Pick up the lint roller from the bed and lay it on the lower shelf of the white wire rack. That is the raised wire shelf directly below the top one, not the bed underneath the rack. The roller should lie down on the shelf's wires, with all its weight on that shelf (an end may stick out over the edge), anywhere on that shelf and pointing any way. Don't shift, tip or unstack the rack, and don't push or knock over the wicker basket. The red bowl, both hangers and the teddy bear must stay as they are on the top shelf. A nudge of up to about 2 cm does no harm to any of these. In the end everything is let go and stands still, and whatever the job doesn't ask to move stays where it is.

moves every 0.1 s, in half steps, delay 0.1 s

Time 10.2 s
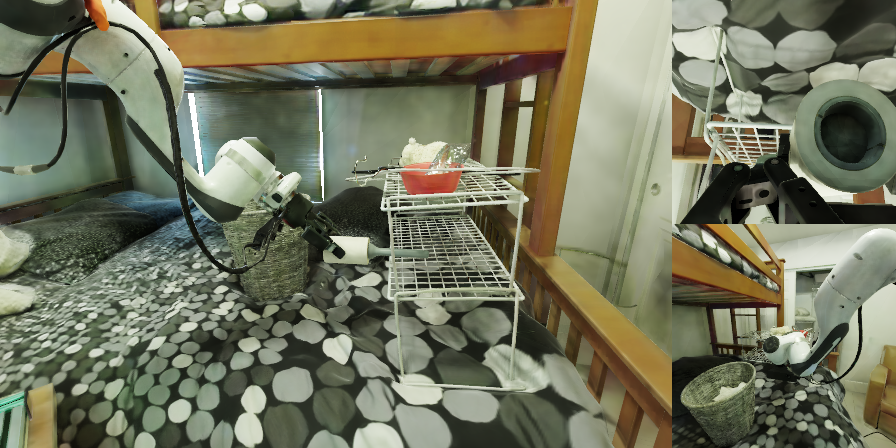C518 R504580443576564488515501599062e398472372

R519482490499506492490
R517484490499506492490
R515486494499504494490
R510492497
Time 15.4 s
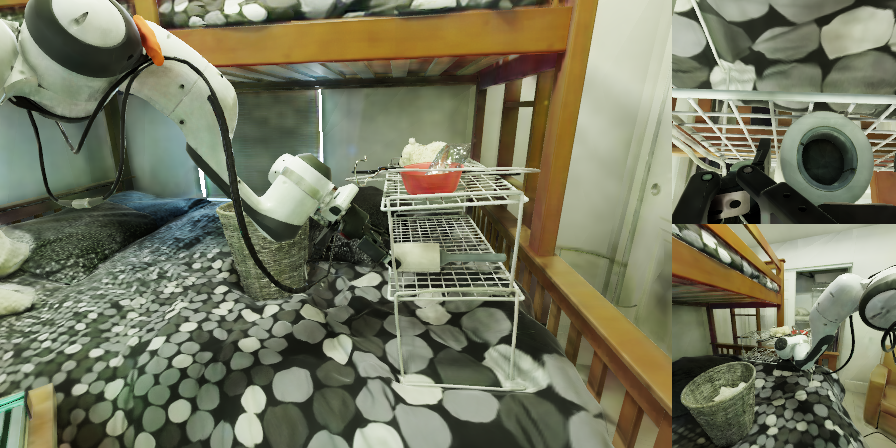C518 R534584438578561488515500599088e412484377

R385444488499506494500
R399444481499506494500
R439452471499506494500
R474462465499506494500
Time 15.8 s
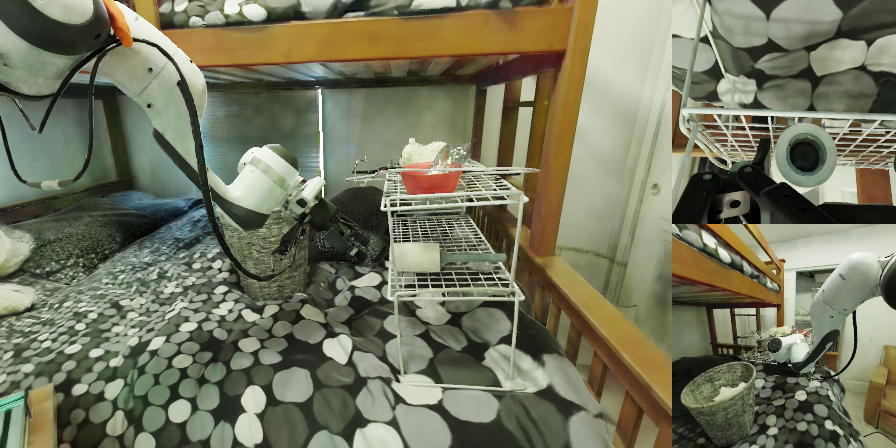C518 R517581442578561488515500599088e403477375

R496468463499506492500
R508472467499506492500
R507474473499504492500
R506474479501504492500
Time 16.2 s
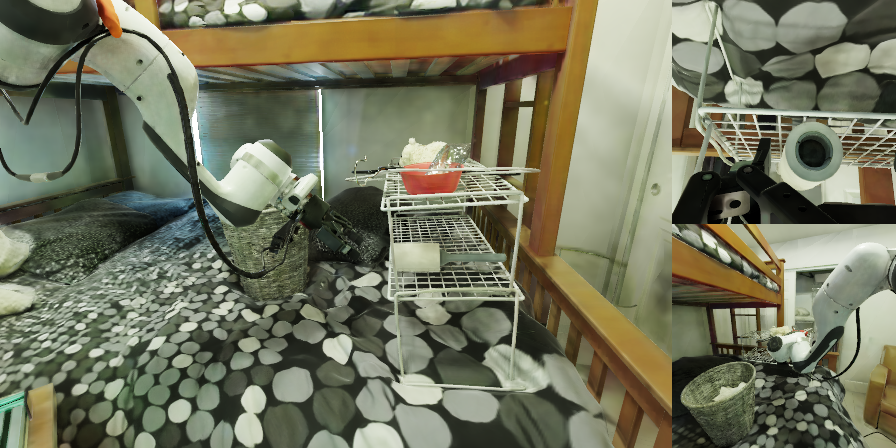C518 R514580440578561487516501599088e401474373

R502476482501504492500
R499482488
R496490496
hold
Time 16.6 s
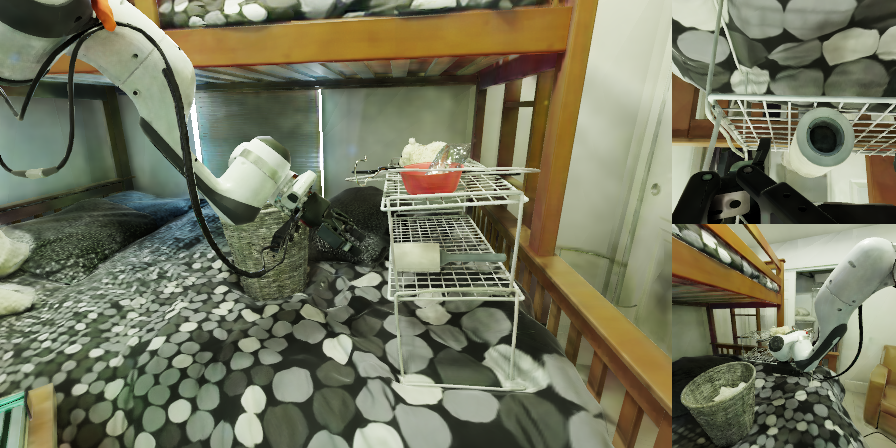C518 R515576437580559486517500598088e401473372

hold
R504502500
R504502500
R504502502
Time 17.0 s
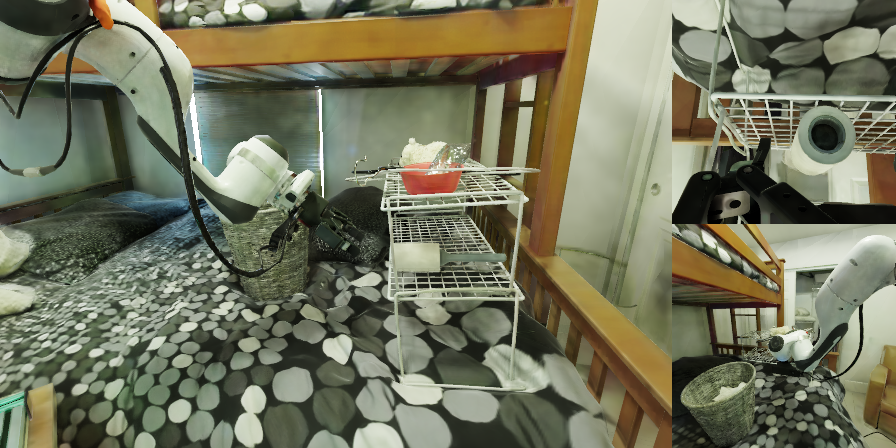C518 R514576437580559486518500598088e400472372

R502502502
R502504502
R502504502
R502504502
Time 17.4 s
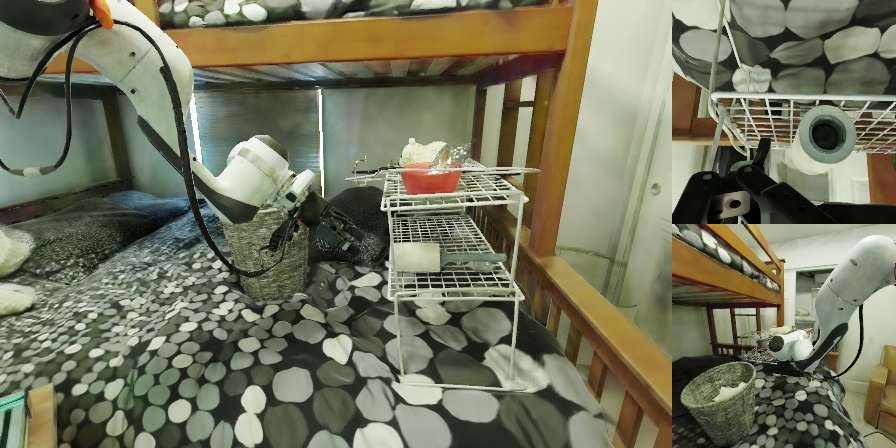C518 R514576437580559486518500598088e400472372

R502504502
R502504502
R502504502
R502502502
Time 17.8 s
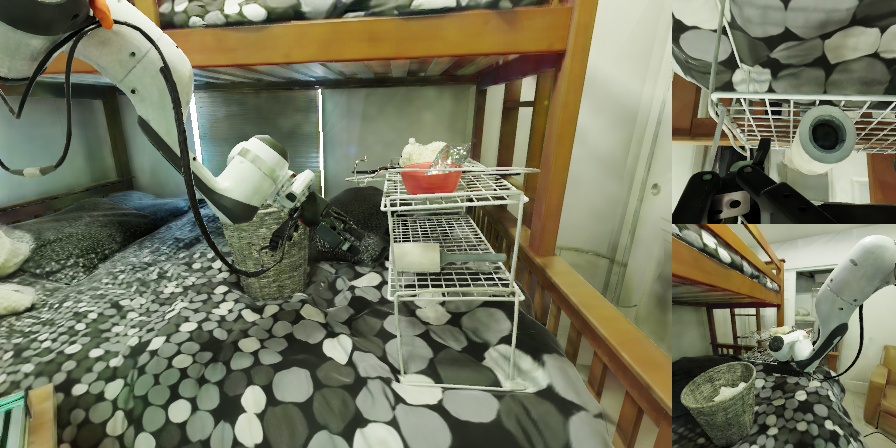C518 R514576437580559486518500598088e400473372

R502502502
R502502504
R502500504
R502500504
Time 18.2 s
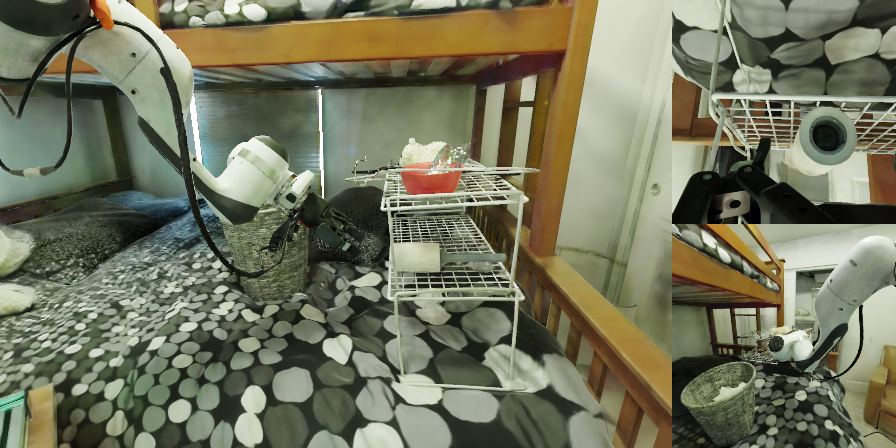C518 R514577437580558485518500598088e400473372

R502500504
R502500504
R502500504
R502500504
R502500504
R502500504
done
